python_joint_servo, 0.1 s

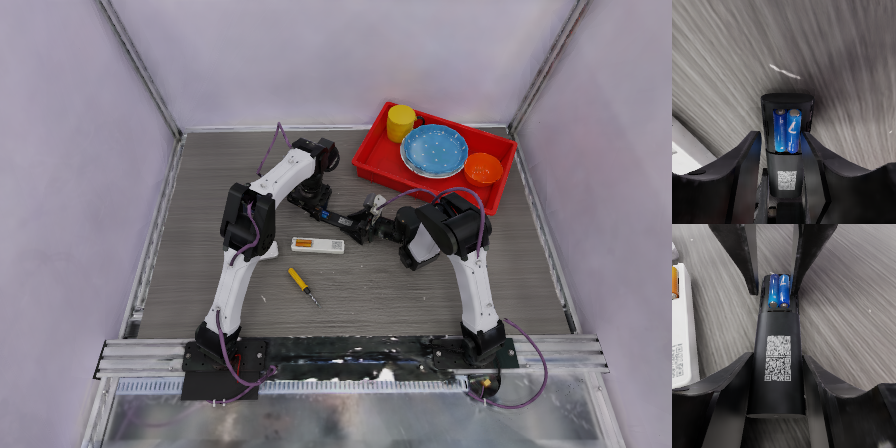R joints 26 131 43 82 -39 -4, 368 -5 16, 41 91 -8, 91 -41 0, 40. L joints -28 137 119 -74 -8 -94, 401 80 29, 4 14 -99, 91 -41 -2, 32. Camera -166 16 953, 49 1 -87, -1 -100 -2
right.servo_j([0.448, 2.290, 0.751, 1.435, -0.689, -0.069])
right.gripper.move(0.040)
left.servo_j([-0.490, 2.394, 2.082, -1.288, -0.146, -1.642])
left.gripper.move(0.032)

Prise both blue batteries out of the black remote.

right.servo_j([0.449, 2.305, 0.740, 1.343, -0.682, -0.068])
right.gripper.move(0.025)
left.servo_j([-0.487, 2.398, 2.094, -1.282, -0.142, -1.636])
